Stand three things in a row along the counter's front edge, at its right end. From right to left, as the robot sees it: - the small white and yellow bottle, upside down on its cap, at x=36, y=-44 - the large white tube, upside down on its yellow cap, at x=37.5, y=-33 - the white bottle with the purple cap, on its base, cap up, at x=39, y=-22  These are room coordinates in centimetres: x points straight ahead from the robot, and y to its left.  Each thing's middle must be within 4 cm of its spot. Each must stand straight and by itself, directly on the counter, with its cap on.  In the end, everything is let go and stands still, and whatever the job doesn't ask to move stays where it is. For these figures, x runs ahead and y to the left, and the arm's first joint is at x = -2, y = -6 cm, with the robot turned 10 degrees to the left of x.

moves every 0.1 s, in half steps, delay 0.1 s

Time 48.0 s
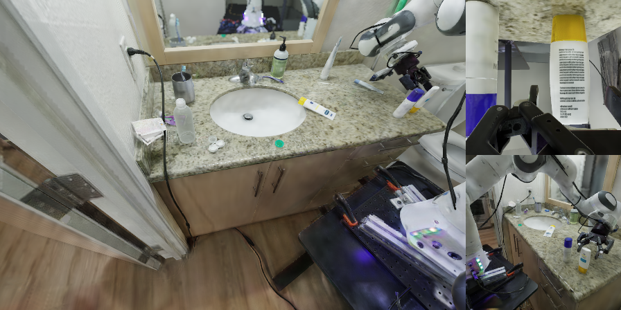C552 R700604414547543423586498552071e640519366

R446388507507454517500
R442386494508448521500
R435396475508444523500
R430406459507442525500
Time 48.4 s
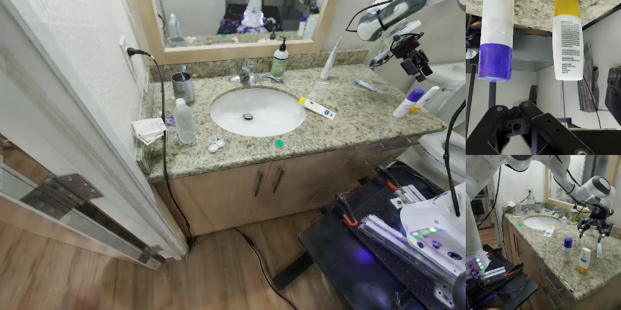C552 R690587421559551437573498568071e635504356

R427434446507442525500
R422456439507442523500
R444478441503454518500
R451508443502456516500
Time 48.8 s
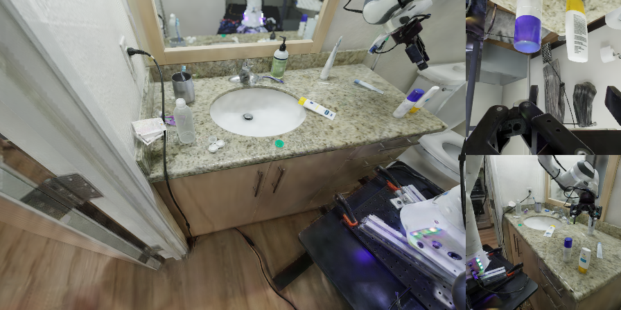C552 R677578418566560456556500583071e634488341

R461530449502458516500
R469542455504460513500
R483532461501468510500
R488528466502472508500
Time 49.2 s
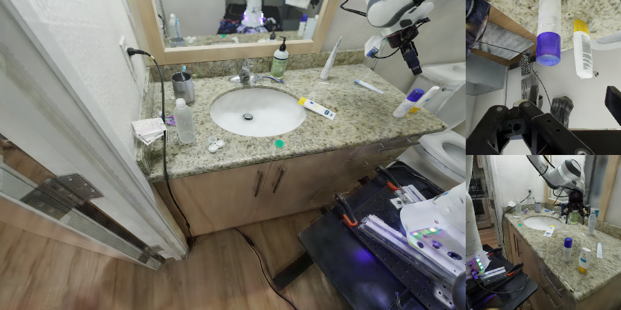C552 R670583414568566468542501591071e635481331

R494524471502476506500
R495524474502476506500
R495524476501478504500
R496520478501480504500
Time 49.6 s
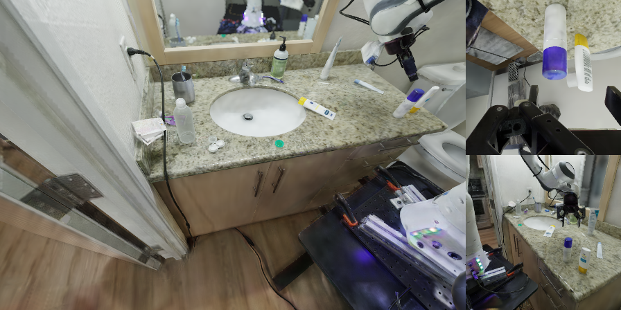C552 R668587412568569475534501594071e636479327

R496518480501482504500
R499516482501484504500
R499514482503484503500
R501512483502486501500
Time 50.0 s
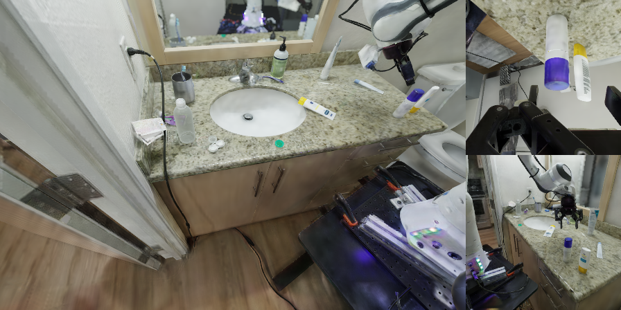C552 R667589411568570478530501595071e637478325

R501508483501488502500
R504502484500490500500
R505500488500492500500
R507498488500492500500
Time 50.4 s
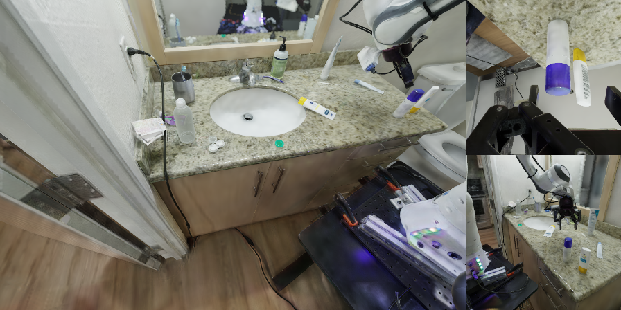C552 R666591410568571481527500596071e637477324

R507498490500492500500
R505498488500494500500
R504498491
R503498495
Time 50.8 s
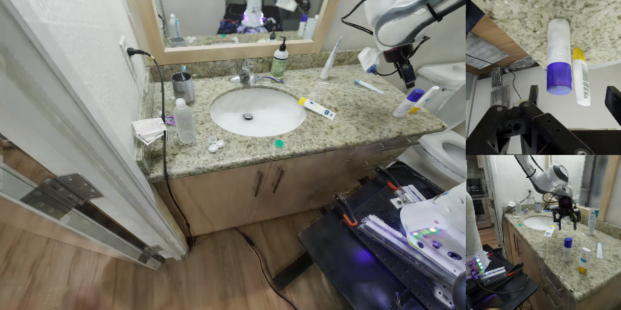C552 R667591409568571483524500597071e638476322

hold
R503500503
R503502503
R501502504
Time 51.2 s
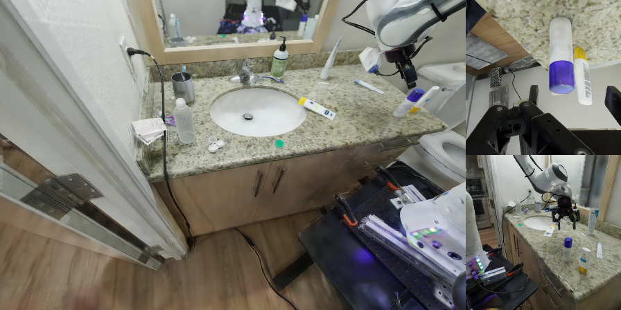C552 R667590409568571483524500597071e638476321

R501502504
R499502504
R499502504
R501502504
hold
R514528498
R527554494
R527556492
R536566488
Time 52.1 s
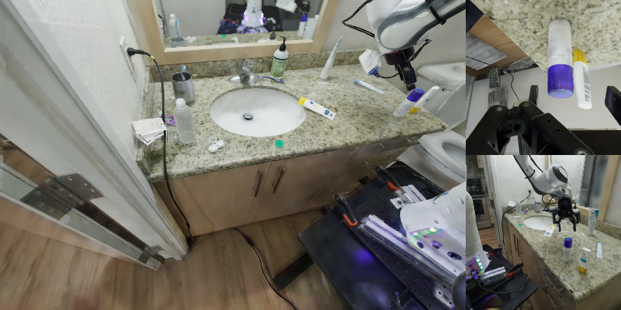C552 R669593409568571483523500597071e638476322

R536562488
R536560488
R528542490
R524536491503504497500
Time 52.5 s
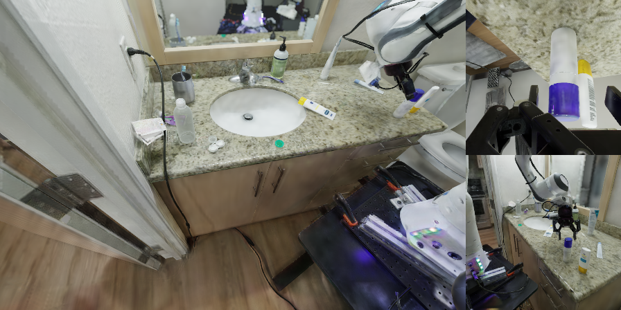C552 R674603407568571483522502598071e637478326

R523530492506504498500
R521528492506504498500
R520526490506504498500
R520522490504506499500
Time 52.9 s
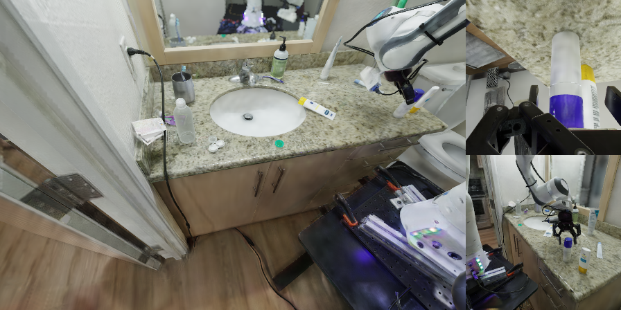C552 R676606406569571483522502598071e637479328

R517520493504506499500
R517520493504506499500
R517520495506504498500
R515518494506504498500
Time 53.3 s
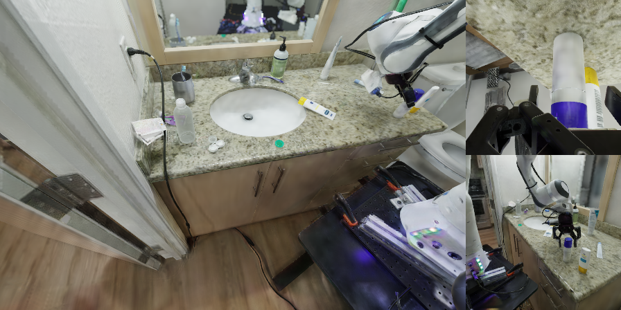C552 R679609406569570483522502598071e637480330

R511514495506504498500
R507508494504506499500
R505506496504506501500
R503504497504506501500
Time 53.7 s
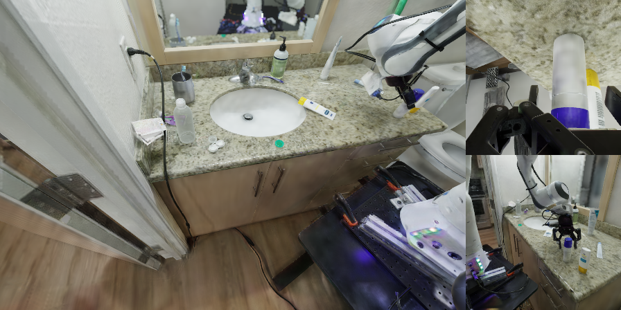C552 R680610406569570483522502598071e637480330

R503504497504506501500
R501504496504504499500
R499504496
R497502497
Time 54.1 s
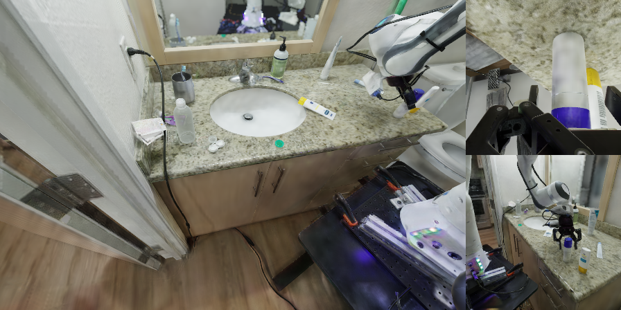C552 R680610405569571483524501597071e638480330

hold
hold
hold
hold
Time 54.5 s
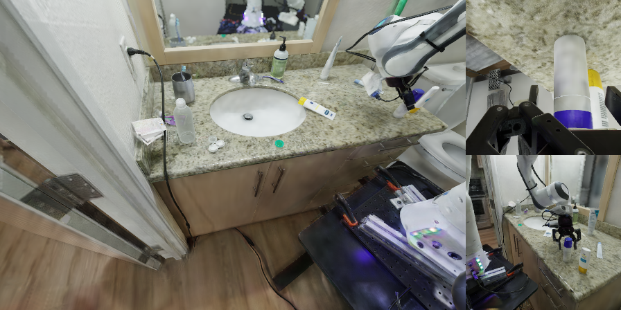C552 R680611405569570483524500597071e638480330

hold
hold
hold
R500500500500500500460
R500500500500500500460
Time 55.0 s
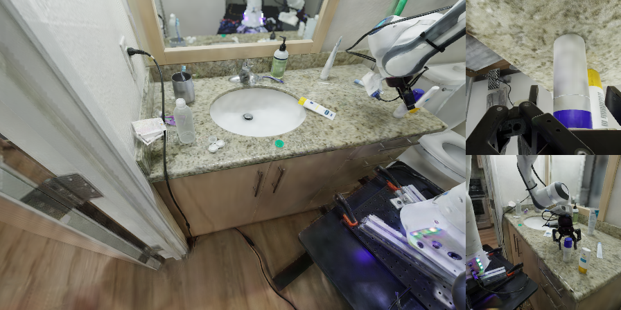C552 R680611405569570483524500597070e638480330

R500500500500500500460
R500500500500500500460
R500500500500500500460
R500500500500500500460
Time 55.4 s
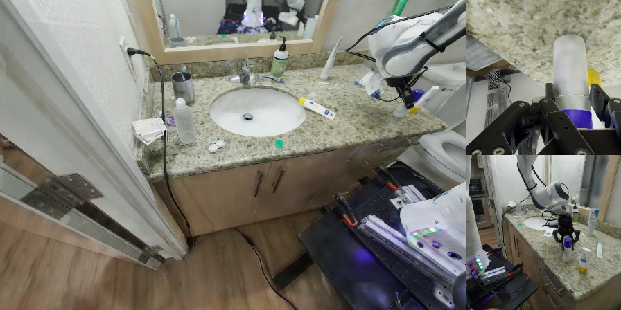C552 R680611405569570483524500597039e638480330

R500500500500500500464
R500500500500500500464
R500500500500500500464
hold
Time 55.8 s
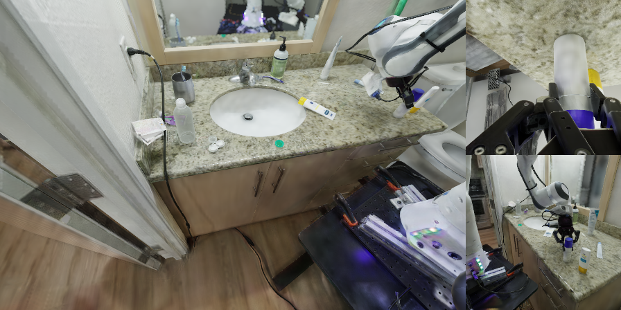C552 R680611405569570483524500597035e638480330

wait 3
R489476499
R481454497
R454442492
R430434489
R414436483
R400452478
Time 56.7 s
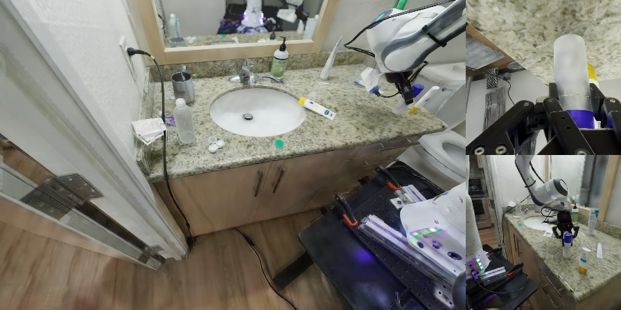C552 R673604405569570485522499597035e638478326

R398468477
R404482477
R424488482
R440500486498506499490
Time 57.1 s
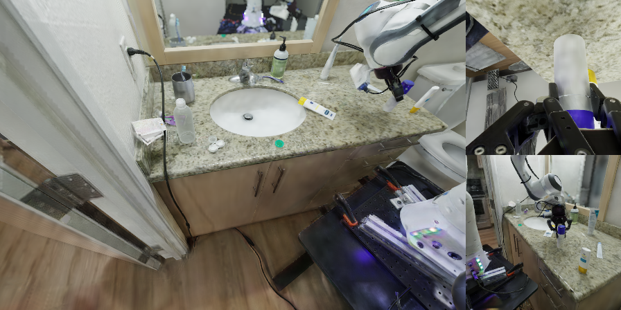C552 R659602403569571486521499598035e636477323

R454506490498506499490
R459512493496506499490
R463516494496506499490
R466516497496506499490
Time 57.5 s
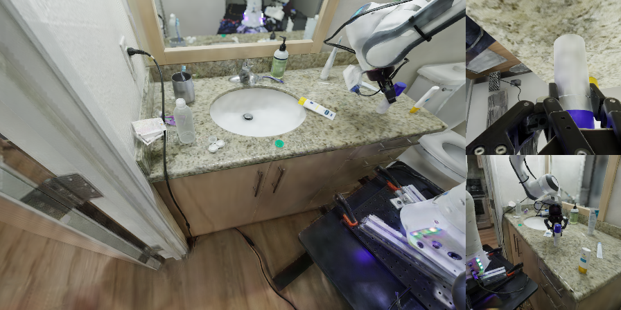C552 R654604401569571486522499598035e634477323

R470512498496506499490
R471510500498504499490
R473508501
R471510502
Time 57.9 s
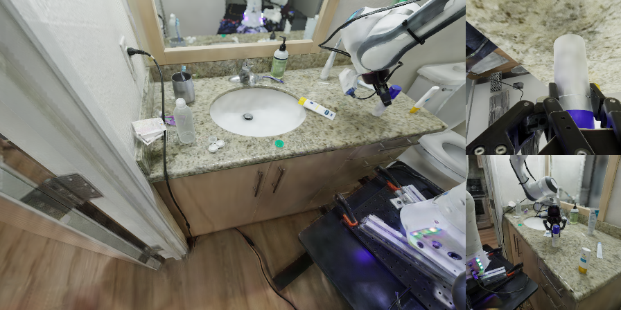C552 R652606401569571485522499598035e633478325

R473508501
R478506502496506499490
R482504503496506499490
R485500504496506499490
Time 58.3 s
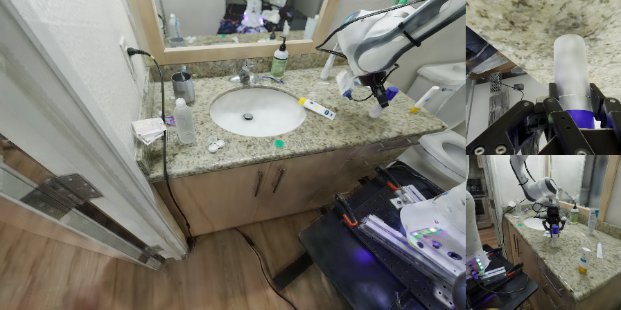C552 R650607400569571485522499598035e632479325

R487498504
R486498502
R488496501
R490496501
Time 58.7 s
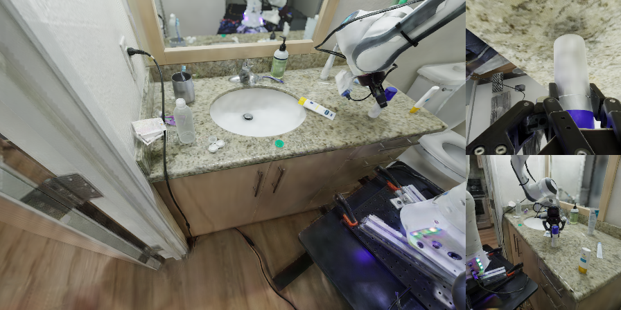C552 R649607400569571484523499597035e631479326

R494498502
hold
hold
hold
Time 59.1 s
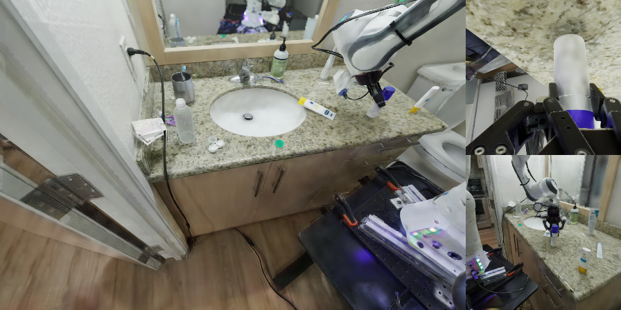C552 R648607401569570482525500597035e630480327

hold
hold
hold
hold
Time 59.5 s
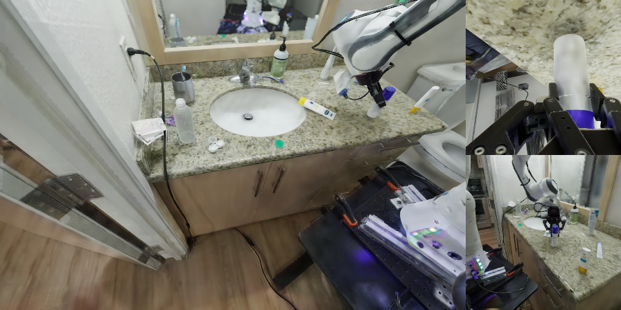C552 R648607401569570482525500597035e630480328

hold
R498506501
R500512500
R500516500
